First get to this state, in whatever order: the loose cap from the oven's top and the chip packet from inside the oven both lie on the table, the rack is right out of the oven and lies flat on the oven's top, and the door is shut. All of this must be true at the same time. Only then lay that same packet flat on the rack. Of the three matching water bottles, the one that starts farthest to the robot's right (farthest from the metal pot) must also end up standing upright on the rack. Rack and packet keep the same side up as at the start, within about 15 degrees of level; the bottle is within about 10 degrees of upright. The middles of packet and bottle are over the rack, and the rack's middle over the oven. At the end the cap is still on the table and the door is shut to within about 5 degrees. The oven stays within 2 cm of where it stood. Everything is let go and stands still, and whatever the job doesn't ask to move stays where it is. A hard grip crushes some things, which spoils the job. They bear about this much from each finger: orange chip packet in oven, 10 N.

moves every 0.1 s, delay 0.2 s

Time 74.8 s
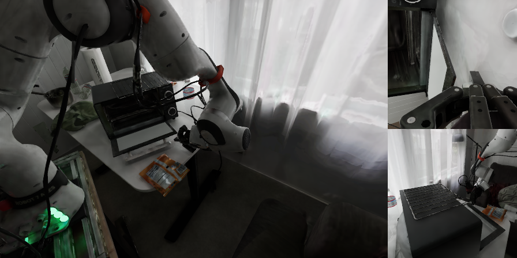C539 R471639397428544554534590472000e455511344

R502498507
R501498506
R501499504
R501499502
hold
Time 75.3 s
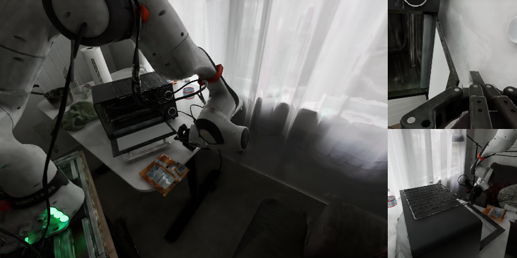C539 R471638399429543555534590473000e454510344

hold
hold
hold
hold
R497488503
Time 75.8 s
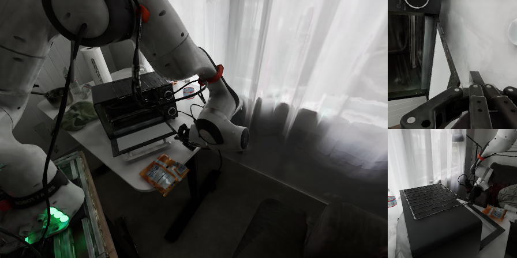C539 R471638399429543556534590474000e454510344

R495476506
R492459511
R490445514
R486437520
R482433525498500503500
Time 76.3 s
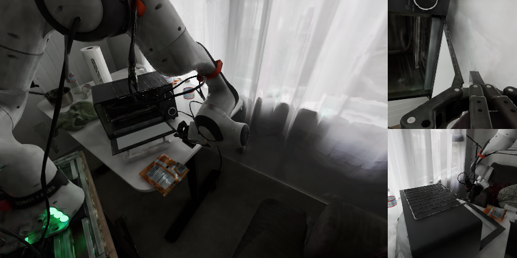C539 R471634401430543557535590475000e452507343

R478437531497500503500
R475441534497500503500
R472449539497500503500
R470455542497500503500
R471465541497500503500
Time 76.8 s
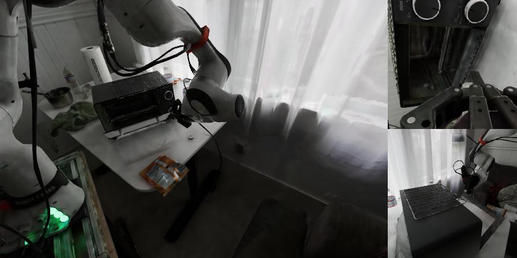C539 R466613411430543557536590476000e442494342

R474475537497500502500
R479483531497501502500
R487490521497501502500
R490494518497502502500
R491494517498502502500
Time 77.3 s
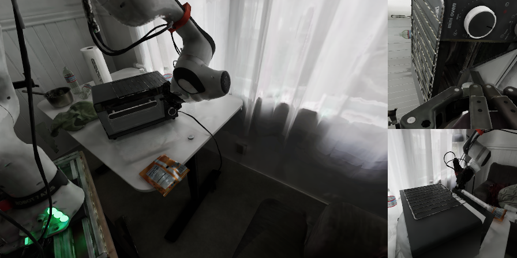C539 R457601425429542556535590476000e434488344

R490495519498501502500
R491495519497501501500
R491495518497501501500
R493496514497501501500
R494496512497501501500
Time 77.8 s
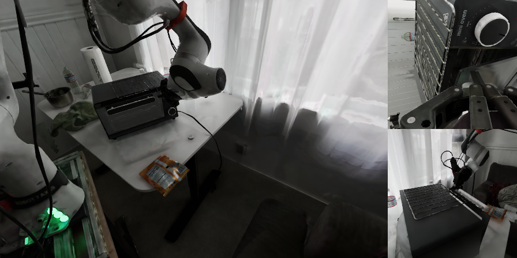C539 R454600429429542556535591476000e432487344

R496497511497501501500
R496497511497501501500
R496497510497501501500
R497497508497501501500
R499498506497501501500
